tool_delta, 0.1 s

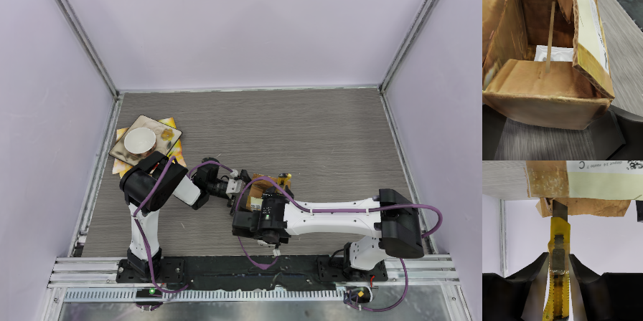R 89 777 361, 18 69 71, -97 1 23, 24. L 18 920 388, 96 18 -21, -23 10 -97, 81. Camera 956, -3 86 51, 100 3 0

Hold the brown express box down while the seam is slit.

R501471502504500497476 L500500500500500500490
